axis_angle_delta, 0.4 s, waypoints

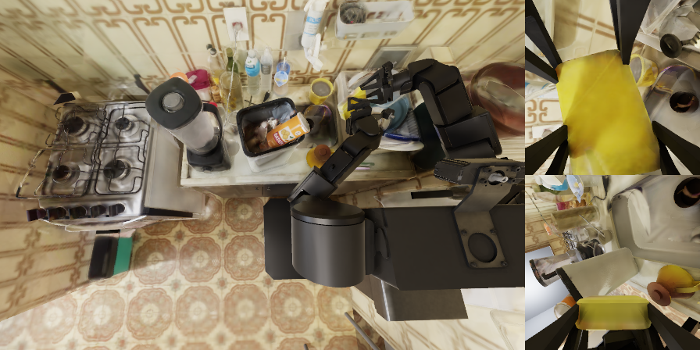R 483 -75 272, 4 82 -57, -23 -55 -80, 56. L 439 -33 251, 93 8 -37, -33 -32 -89, 76. Camera 43 313 822, 24 -1 -97, -2 -100 0

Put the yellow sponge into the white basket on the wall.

right position: 0.0 0.0 0.0; rotation: -0.74 -0.67 0.05 0.4; gripper: 4.8
left position: 0.0 0.0 0.0; rotation: 0.71 0.35 -0.61 0.2; gripper: 9.9
